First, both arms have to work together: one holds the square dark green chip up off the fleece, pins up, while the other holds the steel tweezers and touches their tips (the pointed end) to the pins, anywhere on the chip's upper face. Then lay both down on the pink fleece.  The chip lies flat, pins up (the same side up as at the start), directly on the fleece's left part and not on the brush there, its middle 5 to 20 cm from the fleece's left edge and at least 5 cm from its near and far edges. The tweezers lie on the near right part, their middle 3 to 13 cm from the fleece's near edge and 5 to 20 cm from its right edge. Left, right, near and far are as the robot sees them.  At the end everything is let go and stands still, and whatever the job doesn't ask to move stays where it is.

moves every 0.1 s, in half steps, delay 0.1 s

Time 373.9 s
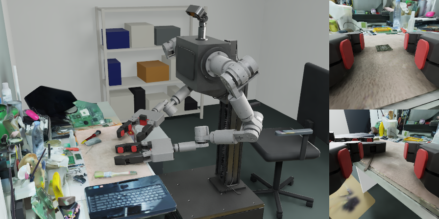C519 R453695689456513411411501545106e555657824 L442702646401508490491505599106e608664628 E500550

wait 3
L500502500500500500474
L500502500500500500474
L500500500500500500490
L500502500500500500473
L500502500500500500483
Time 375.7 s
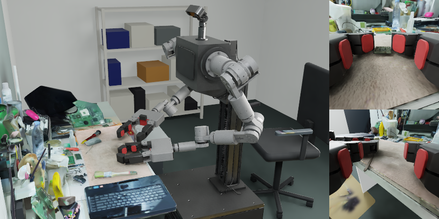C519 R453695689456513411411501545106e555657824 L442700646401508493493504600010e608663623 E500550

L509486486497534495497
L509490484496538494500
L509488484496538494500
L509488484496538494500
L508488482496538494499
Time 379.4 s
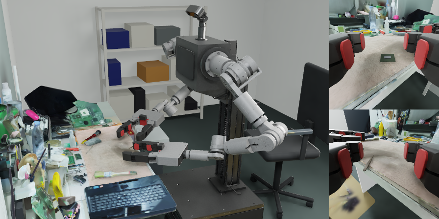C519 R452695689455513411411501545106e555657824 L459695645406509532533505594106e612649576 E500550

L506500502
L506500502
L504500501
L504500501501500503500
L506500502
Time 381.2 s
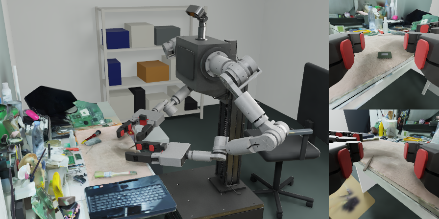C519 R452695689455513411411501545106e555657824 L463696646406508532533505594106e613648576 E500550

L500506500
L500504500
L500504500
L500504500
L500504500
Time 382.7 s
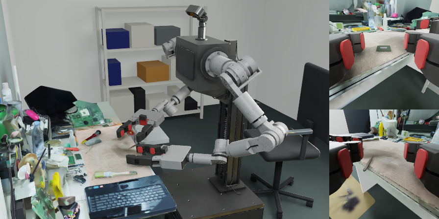C519 R452695689455513411411501545106e555657824 L464701646406509533533505594106e612649576 E500550

L500504500e505504510
L500504500e507504511
L500504500
L502506501
L499506502
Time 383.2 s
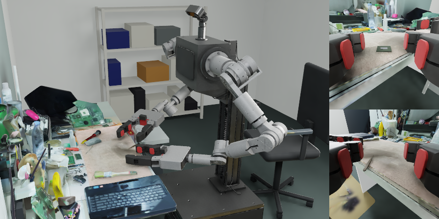C519 R452695689455513411411501545106e555657824 L463701646406508533533506594106e612650578 E500550

L499506502
L500504500
L500504500
L500506500
L500506500
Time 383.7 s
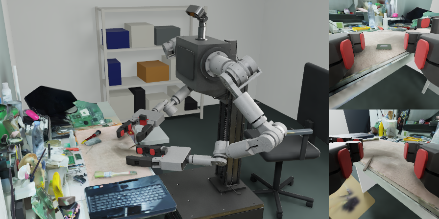C519 R452695689455513411411501545106e555657824 L463702646406508532533505594106e612650578 E500550

L500500500
hold
hold
hold
hold
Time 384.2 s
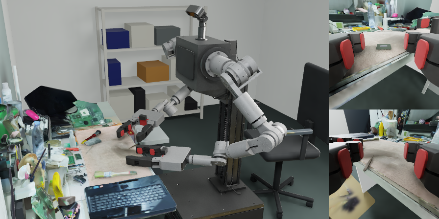C519 R452695689456513411411501545106e555657824 L463702646406508532533505594106e612651578 E500550

L500502500500500500474
L500502500500498500474
L500502500500498500488
L500502500501500498473
L500500500500500500480
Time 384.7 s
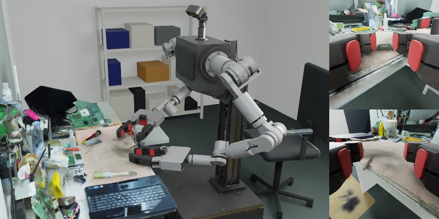C519 R452695689456513411411501545106e555657824 L463702646406508532532505594051e612651579 E500550

L500504500500500500481
L500502500500500500469
L500502500500500500486
hold
L500504500
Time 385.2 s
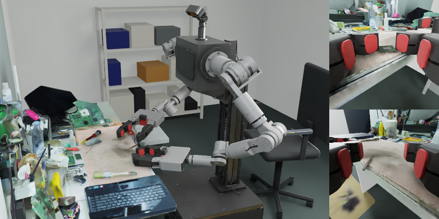C519 R452695689456513411411501545106e555657824 L463702646405508532532505595009e612651579 E500550

hold
hold
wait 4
L500494500
L500486500
L500482500
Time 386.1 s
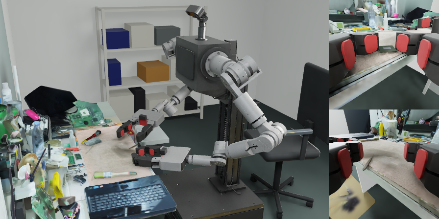C519 R452695689456513411411501545106e555657824 L463701646406508532532505595009e612651579 E500550

L500482500
L500490500
hold
hold
hold
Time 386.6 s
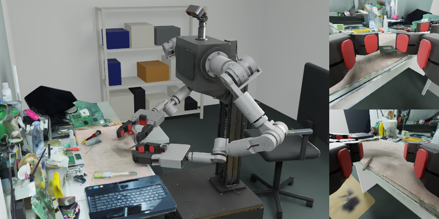C519 R452695689456513411411501545106e555657824 L462698647406508532532505595009e614650579 E500550

L489472494
L478446489
L477458488
L478480489
L478490489
L477490488502500501497
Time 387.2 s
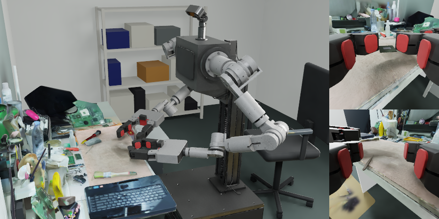C519 R452695689456513411411501545106e555657824 L458691644406509532532505594010e615649578 E500550

L477488488
L478488489
L480490491499500502497
L489494496
L489494494
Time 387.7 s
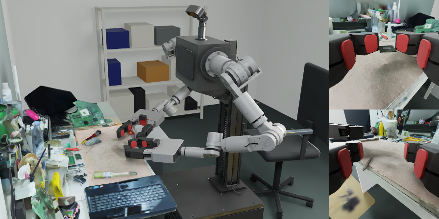C519 R452695689456513411411501545106e555657824 L453688642406507532532505594010e612649577 E500550

L487494494
L485492493
L487494494
L489494494502498501497
L489494494
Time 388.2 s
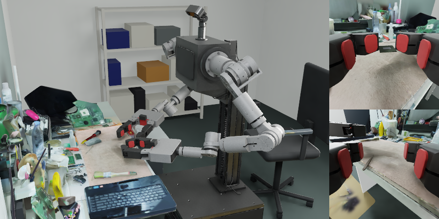C519 R452695689456513411411501545106e555657824 L450687640406507532532505595010e611649576 E500550

L489496494
L491496495
L492496498
L492498498
L493496496
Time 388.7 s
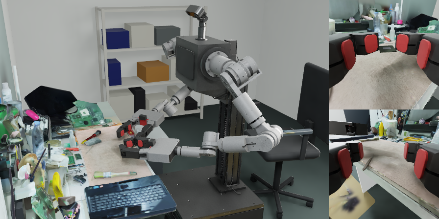C519 R452695689456513411411501545106e555657824 L448686639405507531532504595010e610650577 E500550

L495496496
L496498499499500502497
L496498499
L495496496
L495498496
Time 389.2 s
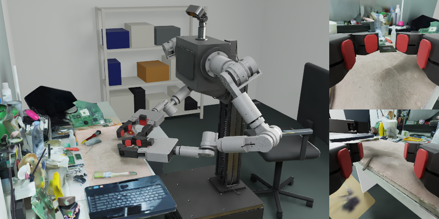C519 R452695689456513411411501545106e555657824 L446685638405506531531505595010e609650576 E500550

L496498499
L496498499
L496498499
L494498498
L495498496
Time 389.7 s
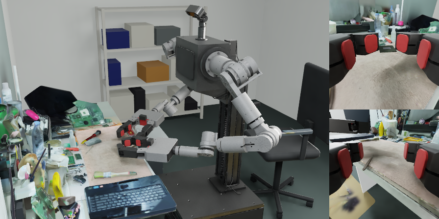C519 R452695689456513411411501545106e555657824 L446685638405506531532505595010e608650576 E500550

L495498496
L496498499
hold
L498500499523498493497
L500500500547498486497
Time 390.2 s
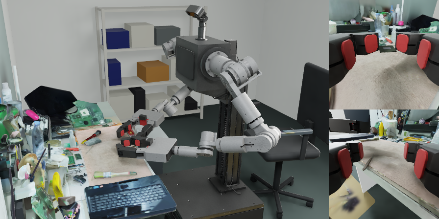C519 R452695689456513411411501545106e555657824 L445684637405506531531502595010e608650576 E500550

L500500500570496479497
L499500497583494472497
L499500497594494470497
L501502498601494468497
L498496499601494468497
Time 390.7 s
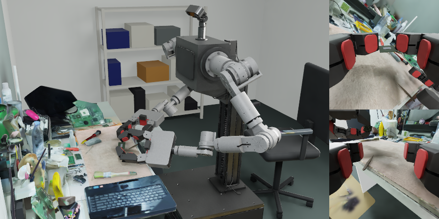C519 R452695689456513411411501545106e555657824 L444684638405505531519432571010e603648570 E500550

L498500499602494466497
L500500500604494467497
L501500498601494468497
L499498497601494468497
L498500499602494466497
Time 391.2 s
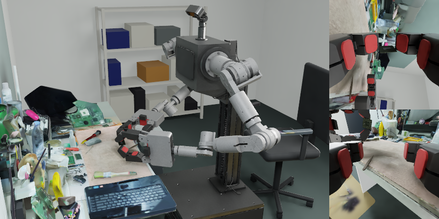C519 R452695689456513411411501545106e555657824 L444683638405505531490402485010e599646566 E500550

L500500500604494467497e500500500
L500500500601494468497e505502504
L500500500594494470497
L500500500590494470497
L500500500576496474497
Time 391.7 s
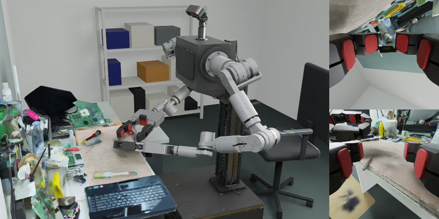C519 R452695689456513411411501545106e555657824 L444683637405505531470459414010e597645565 E500550

L500500500563496481497
L500500500533498490497e508506507
L499498497507500498497e510504508
L500500500
hold
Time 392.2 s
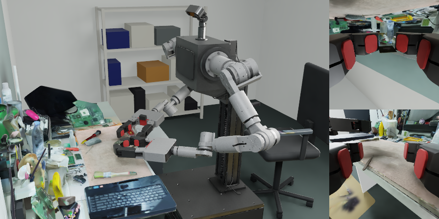C519 R452695689456513411411501545106e555657824 L444683637405505531468494405010e597645565 E500550

hold
hold
R501504490498502499476
R504506482498502499476
R507506479501502498516
R506506481
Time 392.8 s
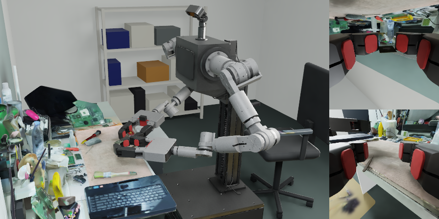C519 R452695687454512412411502546084e556657821 L444683637405505531468494405010e597645565 E500550

R504504487500502500506
R504504489500502500488
R504504489500502500476
R504504489500502500520
R502504488e497502497
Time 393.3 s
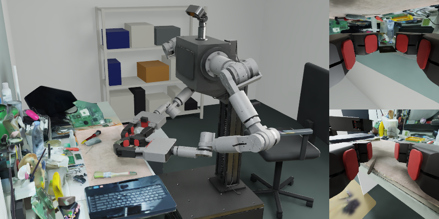C519 R454696683453513412412502547057e558656817 L444683637405505531468494405010e597645565 E500550

R502504488498502499513e494502500
R505506491
R502504492
R502504494500500500521
R502504494
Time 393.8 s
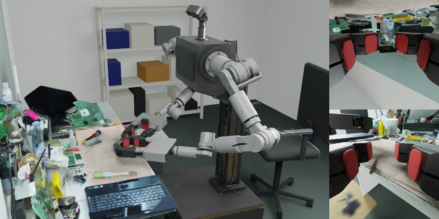C519 R455697681452512413412502548057e558656816 L444683637405505531468494405010e597645565 E500550

R502504494500500500513
R502504494
R501504496
R501504496500500500521
R501502496
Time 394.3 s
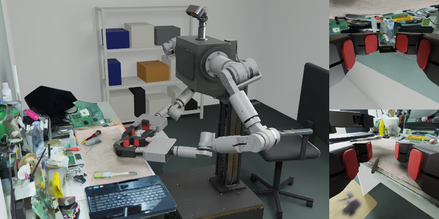C519 R455699680452513413412502548057e558656814 L444683637405505531468494405010e597645565 E500550

R501502496500500500513
R501502496
R499502496
R499504496500500500520
R501504496
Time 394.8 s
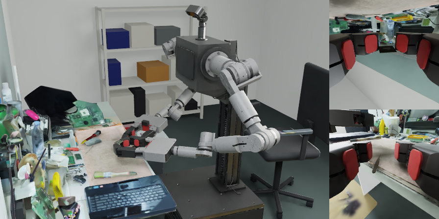C519 R455699679452513413412502548055e558656813 L444683637405505531468494405010e597645565 E500550

R501502496499500502516
R501502496
R501502496
R501502498500500500520
hold
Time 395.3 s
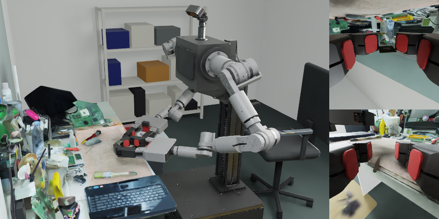C519 R456700678452512413412502548054e558656811 L444683637405505531468494405010e597645565 E500550

R500500500500500500518
hold
R500500500500500500507
R500500500500500500513
hold
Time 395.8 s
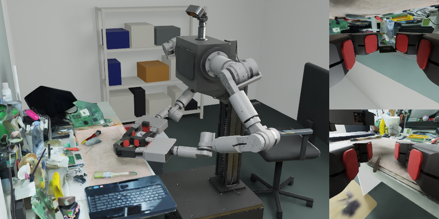C519 R456700678452512413412502548053e558656811 L444683637405505531468494405010e597645565 E500550

R500500500500500500516
hold
R500500500500500500505
R500500500500500500518
hold
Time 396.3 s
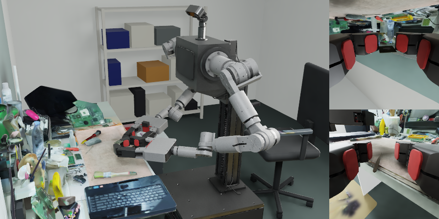C519 R456700678452512413412502548055e558656811 L444683637405505531468494405010e597645565 E500550

R500500500500500500516
hold
hold
R500500500500500500519
hold
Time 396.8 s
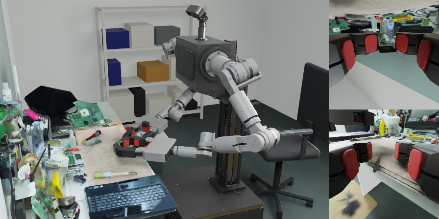C519 R456700678452512413412502548055e558656811 L444683637405505531468494405010e597645565 E500550

R500500500500500500516
hold
hold
R500500500500500500519
hold
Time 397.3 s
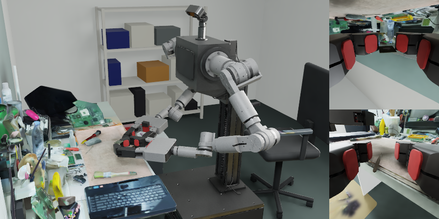C519 R456700678452512413412502548055e558656811 L444683637405505531468494405010e597645565 E500550

R500500500500500500516
hold
R500502500500500500505
R500500500500500500516
hold
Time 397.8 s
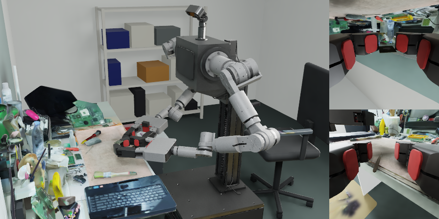C519 R456700678452512413412502548052e558656811 L444683637405505531468494405010e597645565 E500550

R500500500500500500519
hold
R500500500500500500507
R500502500500500500509
hold
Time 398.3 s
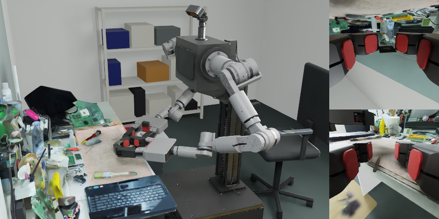C519 R456700678452512413412502548051e558656811 L444683637405505531468494405010e597645565 E500550

R500500500500500500517
hold
R500500500500500500509
R500500500500500500508
hold
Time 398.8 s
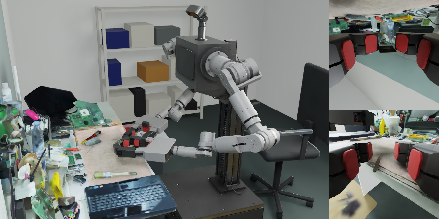C519 R456700678452512413412502548052e558656811 L444683637405505531468494405010e597645565 E500550

R500500500500500500518
hold
R500500500500500500509
R500500500500500500506
hold
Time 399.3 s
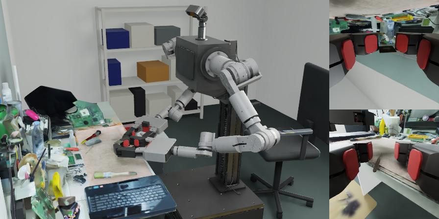C519 R456700678452512413412502548052e558656811 L444683637405505531468494405010e597645565 E500550

R500500500500500500522
hold
R500500500500500500513
hold
hold
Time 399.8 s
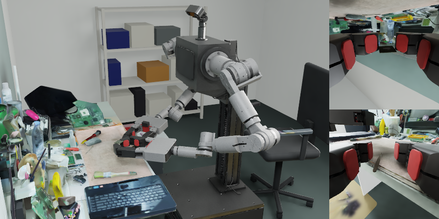C519 R456700678452512413412502548052e558656811 L444683637405505531468494405010e597645565 E500550

R500500500500500500521
hold
R500500500500500500514
hold
hold
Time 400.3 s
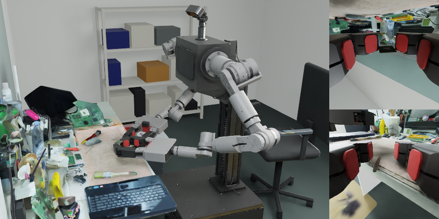C519 R456700678452512413412502548054e558656811 L444683637405505531468494405010e597645565 E500550

R500500500500500500519
hold
R500500500500500500515
hold
hold
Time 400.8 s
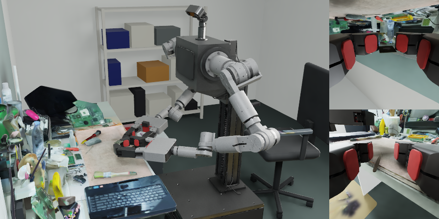C519 R456700678452512413412502548053e558656811 L444683637405505531468494405010e597645565 E500550

R500500500500500500521
hold
R500502500500500500517
hold
R500500500500500500506
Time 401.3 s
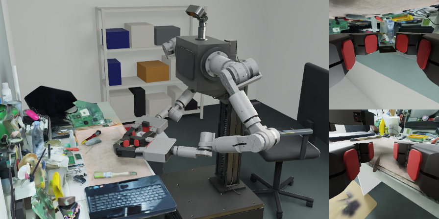C519 R456700678452512413412502548054e558656811 L444683637405505531468494405010e597645565 E500550

R500500500500500500518
hold
R500500500500500500517
hold
R500500500500500500505
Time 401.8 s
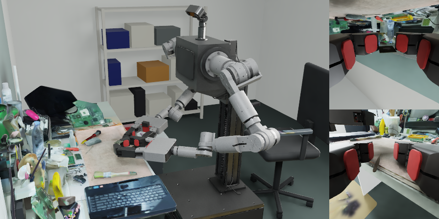C519 R456700678452512413412502548055e558656811 L444683637405505531468494405010e597645565 E500550

R500500500500500500517
hold
R500500500500500500517
hold
R500500500500500500505
